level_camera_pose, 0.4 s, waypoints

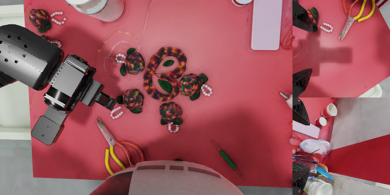R 327 616 -15, -19 59 78, 97 0 24, 92. L -231 799 -111, -11 97 -22, -87 2 50, 83. Camera 870, -11 98 -15, 99 12 0
R582654246481559578597500524092 L442700222489597478413502550083

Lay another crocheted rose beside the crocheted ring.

L414700243497600497442501582083
